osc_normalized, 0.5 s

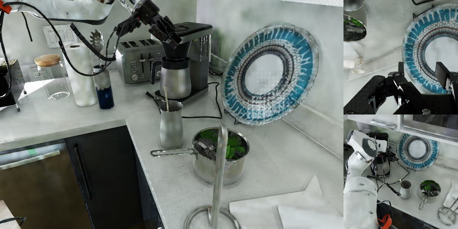R 767 -23 340, 33 -64 -70, 91 40 7, 49. Camera 142 -562 545, 63 57 -52, 66 -75 -2

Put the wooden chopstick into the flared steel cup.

[0.106, 0.338, 0.158, -0.101, -0.037, 0.280, -0.24]
